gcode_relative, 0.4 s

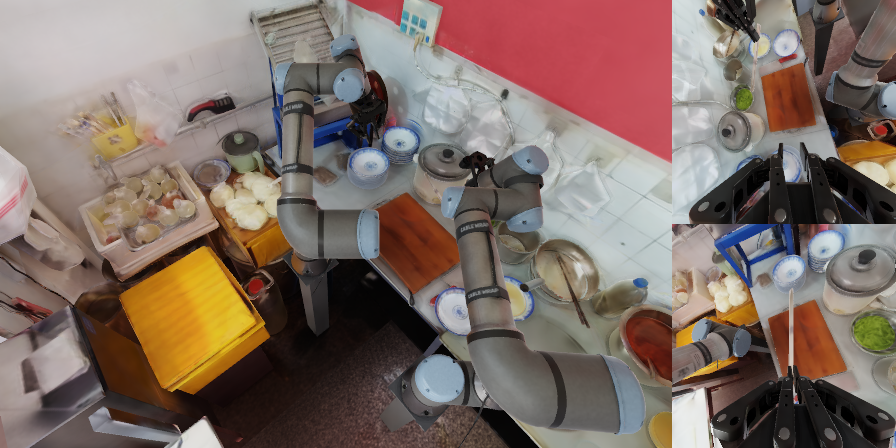R 349 14 366, -9 42 -90, 90 -35 -25, 5. L 303 328 454, 21 -25 -94, -93 25 -28, 29. Camera -339 -279 1207, 36 45 -82, 78 -63 0

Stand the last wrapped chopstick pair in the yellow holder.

T1 G91 G1 X-7.9 Y37.3 Z0.3 A0.9 B1.8 C2.1 S0.1
T2 G91 G1 X16.3 Y-33.0 Z-13.6 A-4.2 B-0.7 C-1.3 S35.3
